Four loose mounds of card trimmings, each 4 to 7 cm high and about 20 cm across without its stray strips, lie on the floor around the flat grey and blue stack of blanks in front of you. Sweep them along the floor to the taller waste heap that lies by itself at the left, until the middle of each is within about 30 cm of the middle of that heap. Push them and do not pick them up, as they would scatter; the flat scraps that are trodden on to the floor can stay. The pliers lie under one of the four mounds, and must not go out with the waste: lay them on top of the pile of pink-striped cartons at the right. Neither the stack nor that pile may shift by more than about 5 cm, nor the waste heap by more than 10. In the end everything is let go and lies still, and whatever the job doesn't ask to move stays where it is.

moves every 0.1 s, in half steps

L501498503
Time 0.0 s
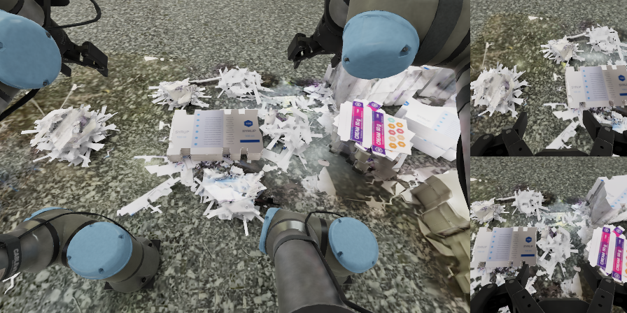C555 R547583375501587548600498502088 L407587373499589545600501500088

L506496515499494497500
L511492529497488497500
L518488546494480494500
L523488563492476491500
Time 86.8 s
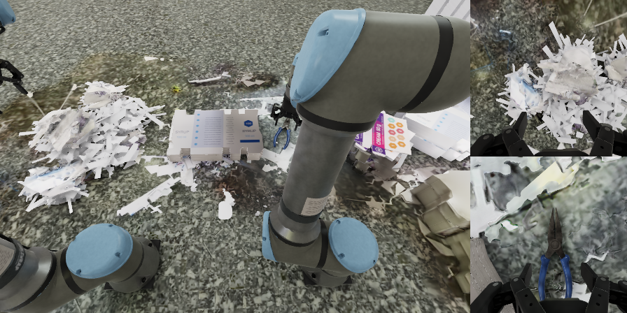C555 R553682413500600500594500467081 L327620381500600500532500595088

R499528497
R499522497
R499514497
R501512498
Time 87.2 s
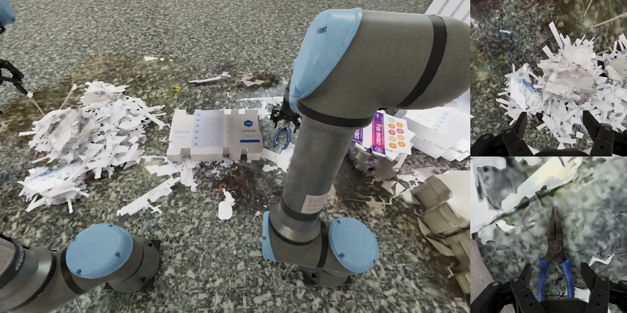C555 R553685412500600500594500467081 L327620381500600500532500595088

R500508500
R498506499
R499504497500500500460
R500504500500500500460
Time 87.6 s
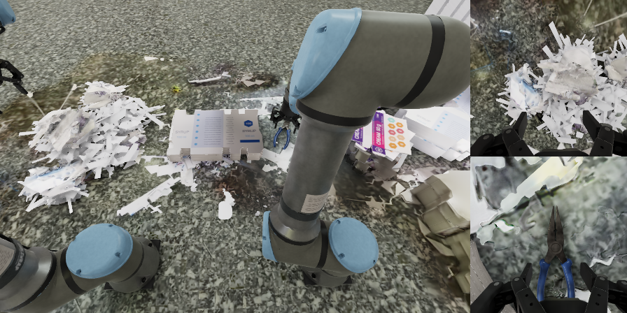C555 R553686412500600500594500467071 L327620381500600500532500595088

R501504498500500500460
R500502500500500500460
R499502497500500500460
R499502497498500499460
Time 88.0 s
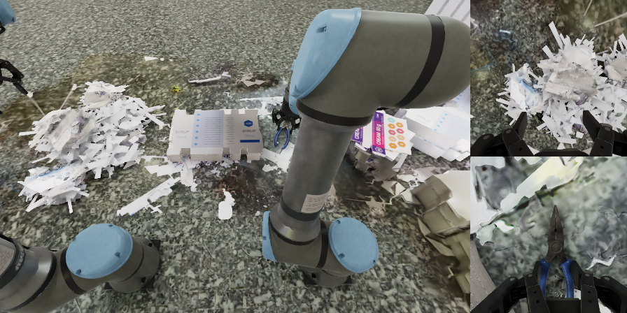C555 R553686413500600500594500467053 L327620381500600500532500595088

R499502497498500499460
hold
hold
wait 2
R500490500
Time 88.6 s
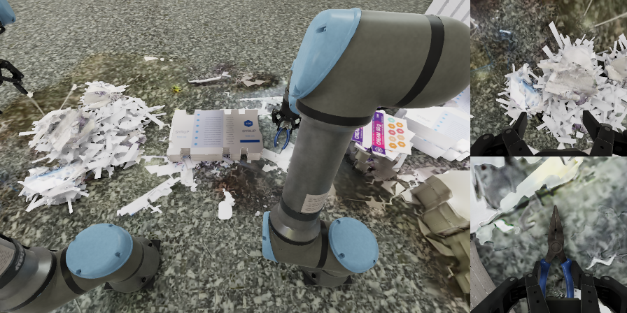C555 R553686412500600500594500467053 L327620381500600500532500595088

R500478500
R500466500
R501462503
R501462503
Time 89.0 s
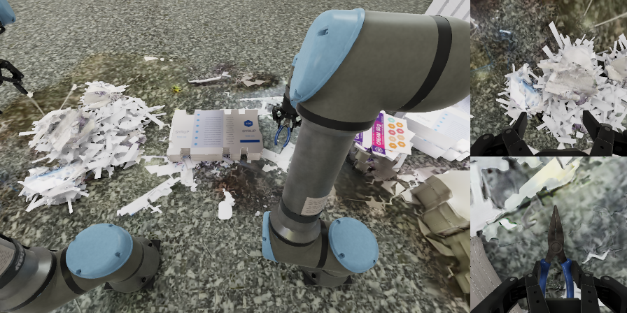C555 R553681412500600499594500467053 L327620381500600500532500595088

R501462503
R501462503
R501462504
R501472504
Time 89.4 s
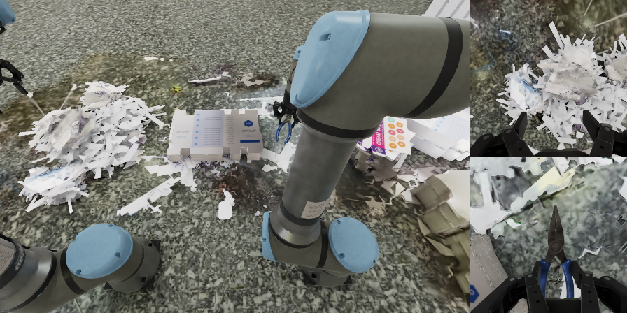C555 R553675412500600499594500467053 L327620381500600500532500595088

R501472504
R499470502
R501462503
R501462503
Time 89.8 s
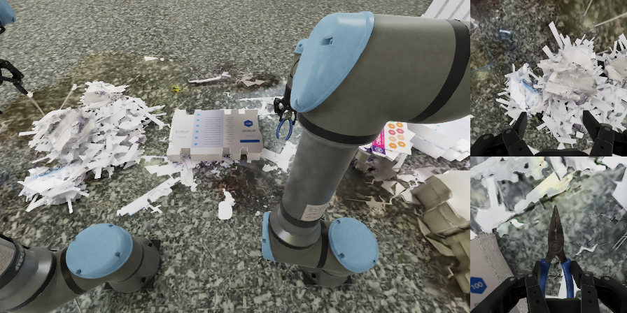C555 R553670412500600499594500467053 L327620381500600500532500595088

R501462503
R501462503
R501462503
R501462503
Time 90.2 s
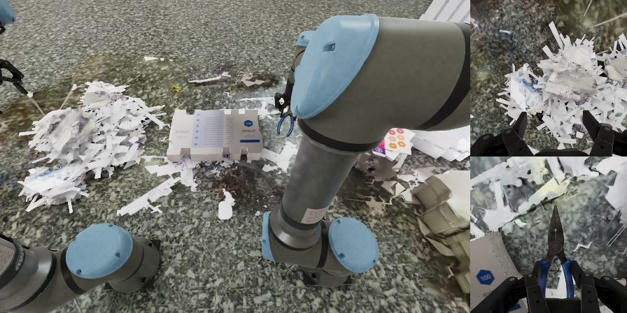C555 R553664412500600499594500467053 L327620381500600500532500595088

R501474503
R501474503
R501470503
R501462503
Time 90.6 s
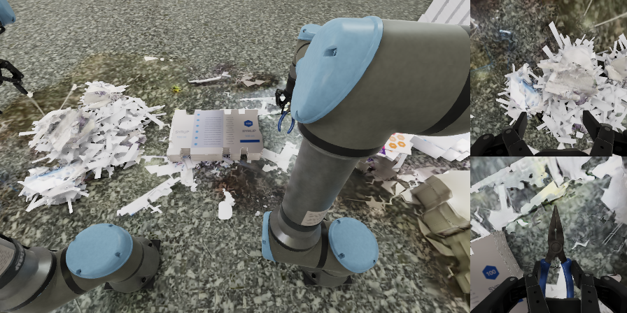C555 R553660412500600499594500467053 L327620381500600500532500595088

R501462503
R501462503
R501462503
R501462503
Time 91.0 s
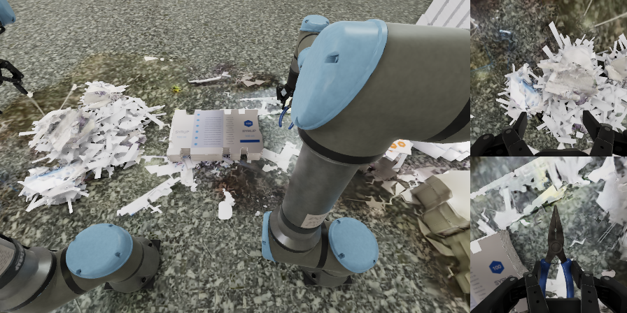C555 R553654412500600499594500467053 L327620381500600500532500595088

R501462503
R501472503
R501484503
R502494501
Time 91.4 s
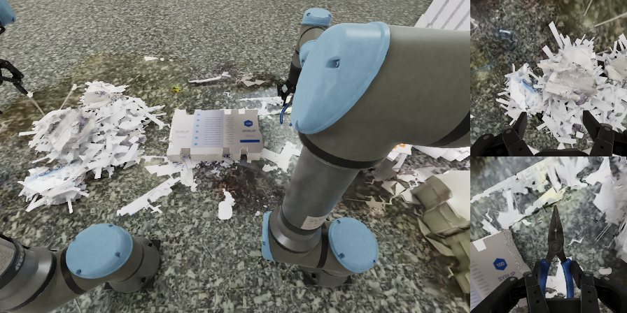C555 R553650412500600499594500467053 L327620381500600500532500595088

R501496503
R500496500
hold
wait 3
R518498502
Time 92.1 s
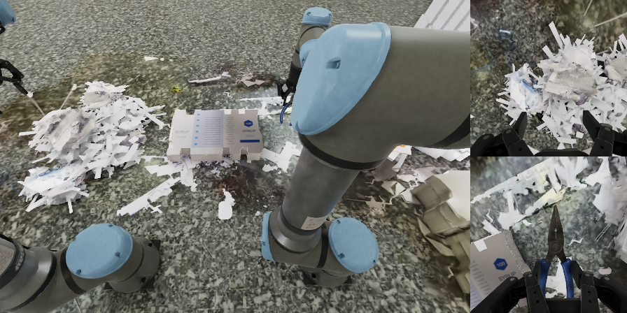C555 R553650412500600499594500467053 L327620381500600500532500595088

R568494504
R637488501
R697482492
R732478474
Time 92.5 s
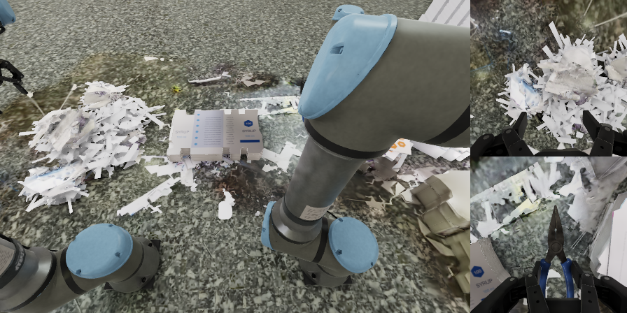C555 R579648412500600499594500467053 L327620381500600500532500595088

R746478451
R738478430
R708480419
R662482423
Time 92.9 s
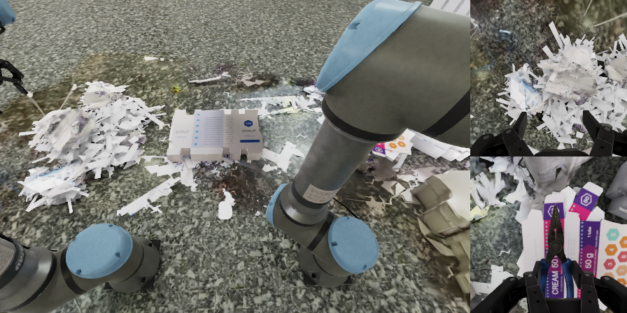C555 R621644399500600499594500467053 L327620381500600500532500595088

R602488447
R544494475
R512498496
hold
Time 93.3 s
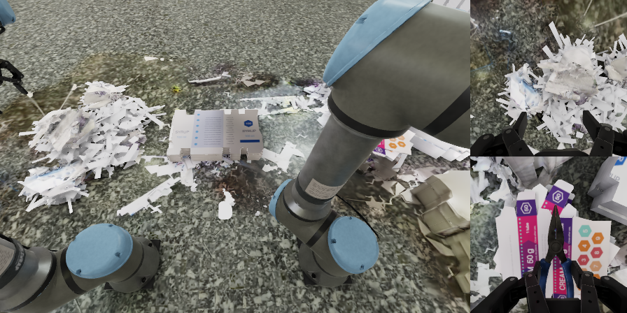C555 R630643394500600500594500467053 L327620381500600500532500595088

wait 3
R500508500
R500516500
R500522500
R500520500
R498518499
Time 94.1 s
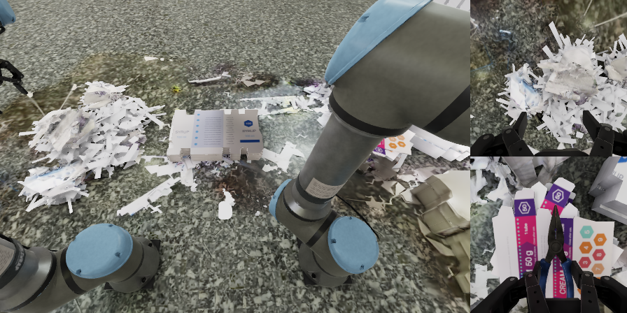C555 R630646395500600500594500467053 L327620381500600500532500595088

R498518499
R498516499
R500510500
R500510500
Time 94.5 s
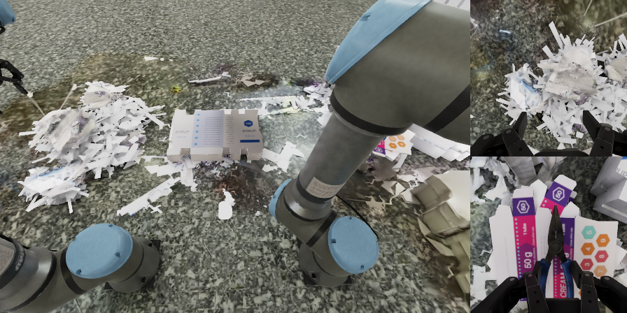C555 R630648394500600500594500467053 L327620381500600500532500595088

R500510500
R500512500
R500510500
R498512499
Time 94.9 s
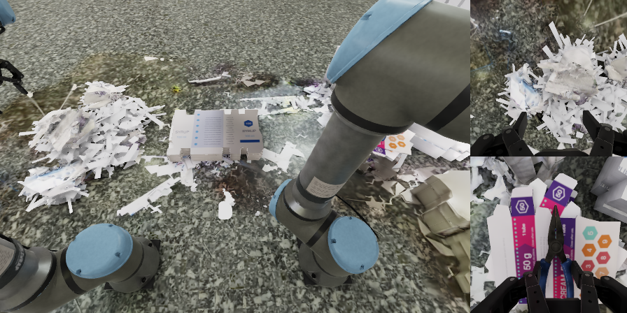C555 R630650395500600500594500467053 L327620381500600500532500595088

R498510499
R498510499
R500508500
R500506500
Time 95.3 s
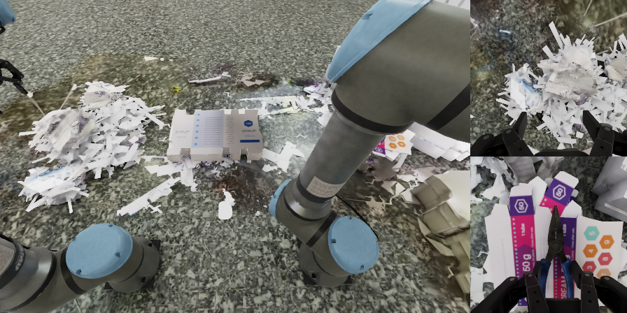C555 R630651394500600500594500467053 L327620381500600500532500595088

R500506500
R500508500
R500508500
R498508499
